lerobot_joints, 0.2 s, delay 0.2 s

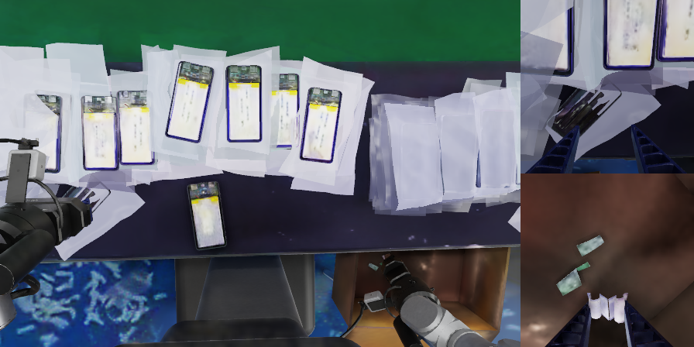R joints 7 -44 73 -53 61 16 -77, -43 -407 -205, 11 -2 -99, 83 55 8, 31. L joints -37 94 -68 -148 45 63 11, 190 280 136, 18 0 -98, 0 -100 0, 51. Camera 290 -15 839, -8 -5 -100, -2 -100 5
{"right_j1.pos": 6.8, "right_j2.pos": -44.1, "right_j3.pos": 72.6, "right_j4.pos": -53.2, "right_j5.pos": 61.4, "right_j6.pos": 15.9, "right_j7.pos": -77.5, "right_grip.pos": 30, "left_j1.pos": -36.6, "left_j2.pos": 94.2, "left_j3.pos": -67.6, "left_j4.pos": -148.3, "left_j5.pos": 45.3, "left_j6.pos": 63.2, "left_j7.pos": 10.6, "left_grip.pos": 50}

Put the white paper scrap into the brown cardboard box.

{"right_j1.pos": 5.4, "right_j2.pos": -38.4, "right_j3.pos": 70.4, "right_j4.pos": -43.4, "right_j5.pos": 70.1, "right_j6.pos": 13.2, "right_j7.pos": -70.5, "right_grip.pos": 29, "left_j1.pos": -36.6, "left_j2.pos": 94.2, "left_j3.pos": -67.6, "left_j4.pos": -148.3, "left_j5.pos": 45.3, "left_j6.pos": 63.2, "left_j7.pos": 10.6, "left_grip.pos": 50}
